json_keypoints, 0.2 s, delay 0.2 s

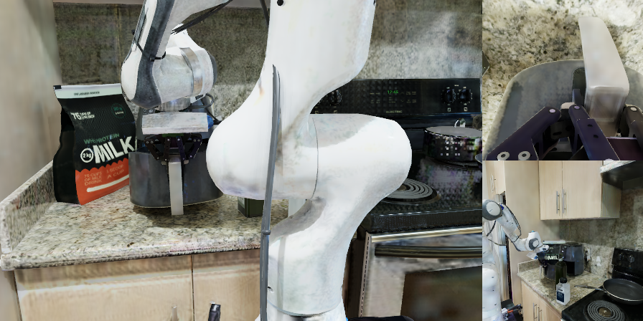R 463 196 144, 29 0 -96, -3 100 -1, 30. Camera -454 139 398, 96 -11 -25, -12 -99 0
{"arm": {"points": [428.8, 196.2, 258.6, 463.8, 170.8, 143.8, 462.4, 221.2, 143.3]}}

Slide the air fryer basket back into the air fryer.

{"arm": {"points": [447.5, 196.4, 255.7, 485.5, 187.2, 141.8, 484.9, 207.2, 141.8]}}
